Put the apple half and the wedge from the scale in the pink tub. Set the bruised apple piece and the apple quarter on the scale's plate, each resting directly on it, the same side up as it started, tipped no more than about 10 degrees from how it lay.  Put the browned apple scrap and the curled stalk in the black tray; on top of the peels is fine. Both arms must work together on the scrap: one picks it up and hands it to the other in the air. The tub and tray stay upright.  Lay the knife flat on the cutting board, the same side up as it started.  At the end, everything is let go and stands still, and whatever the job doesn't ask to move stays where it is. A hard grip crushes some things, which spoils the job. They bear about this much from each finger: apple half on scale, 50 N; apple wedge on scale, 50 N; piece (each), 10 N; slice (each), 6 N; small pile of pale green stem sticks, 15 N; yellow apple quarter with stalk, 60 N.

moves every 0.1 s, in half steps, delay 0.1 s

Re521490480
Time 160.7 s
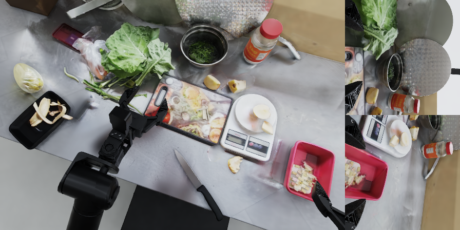C572 R615655252507558581600497493092e565646143 L484656323540528587591502458092e432647187

Re540480461
R504500494e548472453
R506502494e548468453
R506502494e548464455
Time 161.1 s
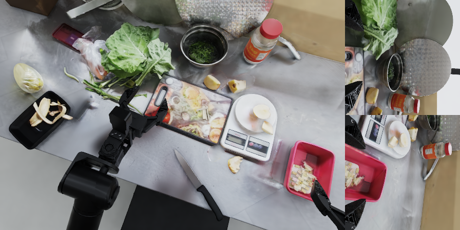C572 R614655253507557582600498493092e572642136 L484656323540528587591502458092e432647187

R506502494e547462457
R515502489e554454453
R521502487496502495500e557446450
R522502489496504495500e560440451
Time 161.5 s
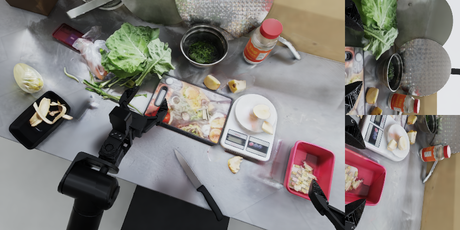C572 R612655253505557582600500495092e580635129 L484656323540528587591502458092e432647187

R518500492496504495500e561434455
R509498495e561430456
R506498498e560426459
R503500497e557424462
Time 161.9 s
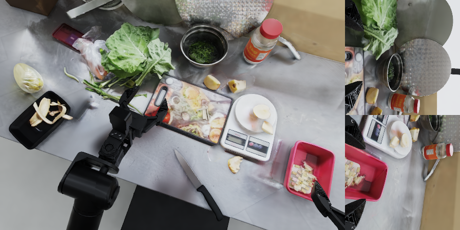C572 R615655252507558581600496494092e588626123 L484656323540528587591502458092e432647187

Re553426468
hold
hold
R499496504
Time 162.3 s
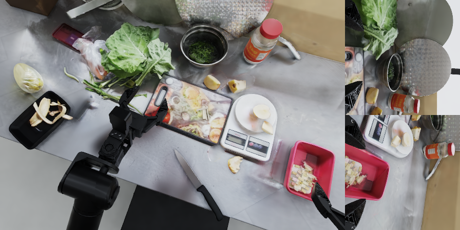C572 R615655252507559581600497494092e594619119 L484656323540528587591502458092e432647187

R501496504
hold
hold
hold
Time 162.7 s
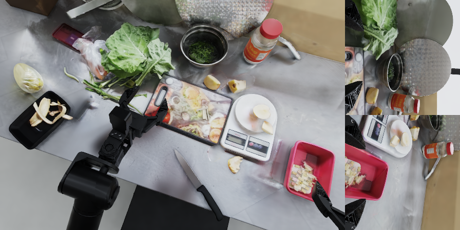C572 R615655252507559581600497493092e595617119 L484656323540528587591502458092e432647187

hold
hold
hold
hold
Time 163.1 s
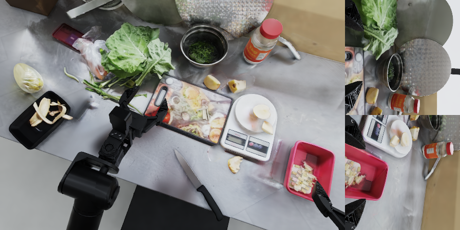C572 R615655252507559581600497493092e598617121 L484656323540528587591502458092e432647187

R487506519496498501500
R475510540492496501500
R466506556490494501500
R466506557488492502500
R467506559487490500500
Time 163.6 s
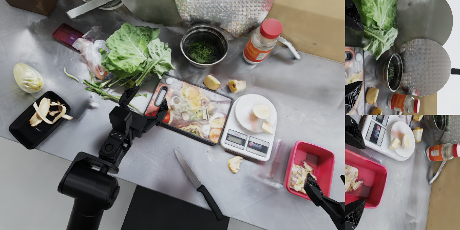C572 R609658260504566575600498496092e606619133 L484656323540528587591502458092e432647187

R468506561485490501500
R465504560485490501491
R470504561485490501491
R467506559484490501492
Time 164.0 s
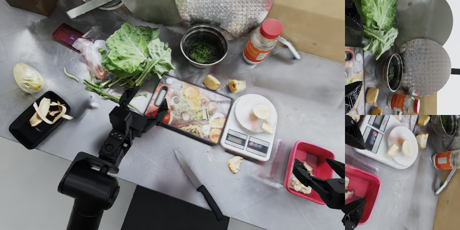C572 R603661271499574567600499502087e617619153 L484656323540528587591502458092e432647187

R470506561483490499500e535476611
R466504562485490499500e526470609
R471508558482490497500
R466508557483490499500
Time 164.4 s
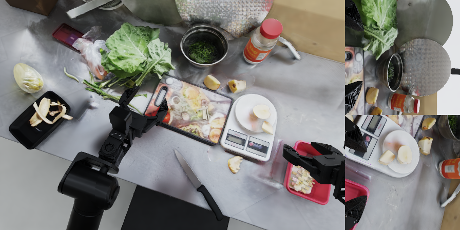C572 R597664281496583556600499509083e621615175 L484656323540528587591502458092e432647187

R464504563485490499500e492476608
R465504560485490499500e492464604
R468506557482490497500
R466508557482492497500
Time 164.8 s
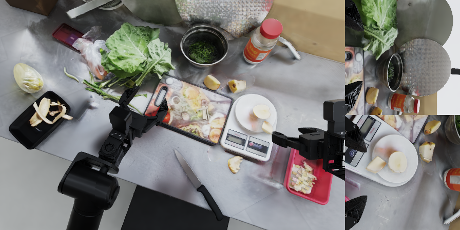C572 R591666293493589544599500515083e618612196 L484656323540528587591502458092e432647187

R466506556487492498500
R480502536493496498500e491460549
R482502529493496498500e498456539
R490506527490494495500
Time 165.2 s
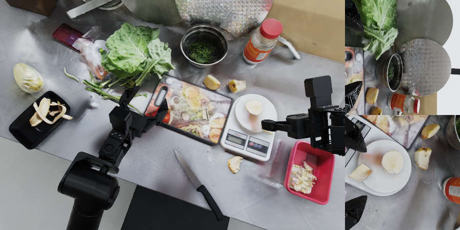C572 R586667301492593537598501519083e613607210 L484656323540528587591502458092e432647187

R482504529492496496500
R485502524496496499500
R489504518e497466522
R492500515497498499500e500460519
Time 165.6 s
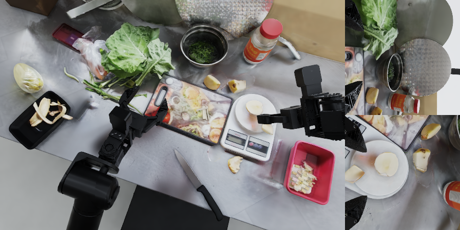C572 R582668306491594534598502521083e610602217 L484656323540528587591502458092e432647187

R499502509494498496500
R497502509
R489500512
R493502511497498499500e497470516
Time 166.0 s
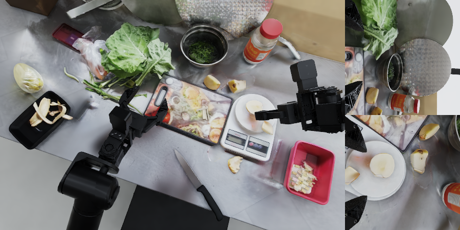C572 R582669308493595531598500521083e609597220 L484656323540528587591502458092e432647187

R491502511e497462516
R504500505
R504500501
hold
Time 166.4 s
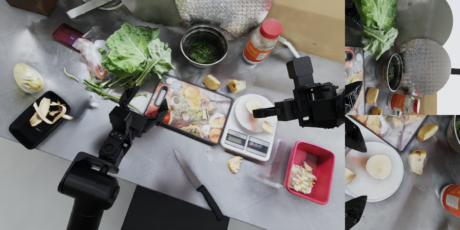C572 R581669309493595530598500522083e608593223 L484656323540528587591502458092e432647187

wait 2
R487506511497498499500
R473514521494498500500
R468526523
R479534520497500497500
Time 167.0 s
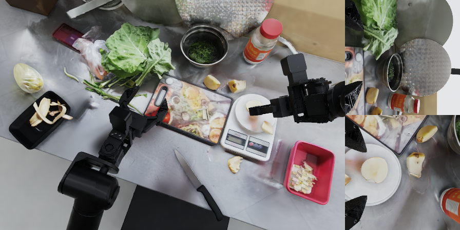C572 R577671313492596528597501523083e605592226 L484656323540528587591502458092e432647187

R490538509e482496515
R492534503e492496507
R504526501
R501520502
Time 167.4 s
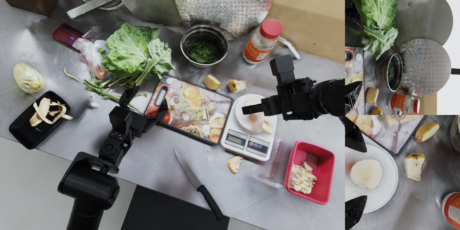C572 R576678315494596527597500522083e601592229 L484656323540528587591502458092e432647187

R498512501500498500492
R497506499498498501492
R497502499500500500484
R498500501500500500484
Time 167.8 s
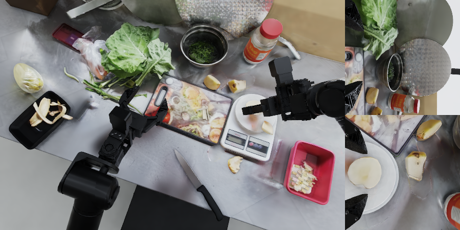C572 R576679314494596527597500523073e601593229 L484656323540528587591502458092e432647187

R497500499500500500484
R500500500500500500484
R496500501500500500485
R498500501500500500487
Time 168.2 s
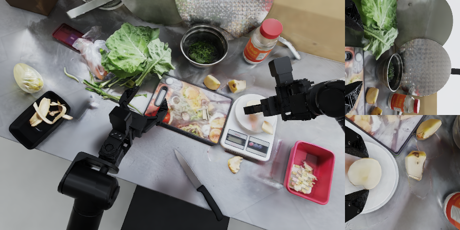C572 R576679314494596527597500523061e601593229 L484656323540528587591502458092e432647187

R498500501500500500492
R498500501500500500492
R500486500500500500492
R500472500
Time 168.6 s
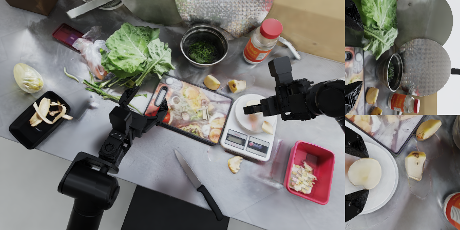C572 R575679314493596526597500523061e601592229 L484656323540528587591502458092e432647187

R501454504
R504444505
R504462505
R504484505e506484500
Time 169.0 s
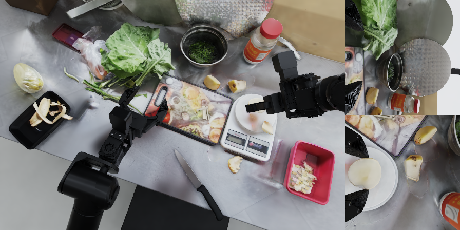C572 R575671314493596527597501523061e601589230 L484656323540528587591502458092e432647187

Re506488498
R506498500
R504498501
hold
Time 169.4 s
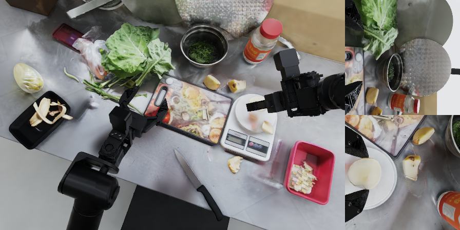C572 R575671314493596527597500523061e602588230 L484656323540528587591502458092e432647187

hold
hold
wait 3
R512488485500496500490
R524476471501492502490
